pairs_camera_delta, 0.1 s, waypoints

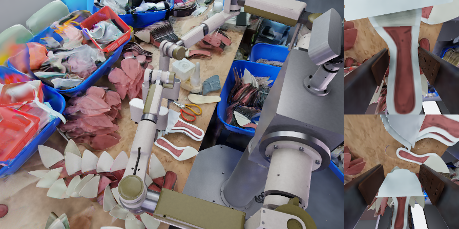R -53 -17 1096, -9 83 54, 97 21 -16, 56. L -95 90 991, -5 72 69, 92 30 -25, 48. Camera 1073, 0 -58 -81

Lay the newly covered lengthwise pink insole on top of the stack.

R: position x=-1 y=+1 z=+0 rotation rx=+0.5 ry=-0.3 rz=-0.4 grip=-24 | L: position x=+0 y=-1 z=+0 grip=-23
